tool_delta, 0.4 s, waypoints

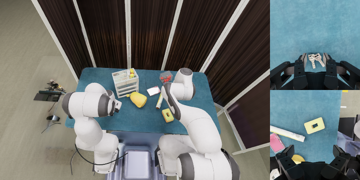R 288 939 515, 0 100 0, -4 0 -100, 85. L -188 1203 532, 0 100 0, -27 0 -96, 38. Camera 1241, 1 84 54, 100 -1 0

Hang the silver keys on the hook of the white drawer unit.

L500498511500500500499
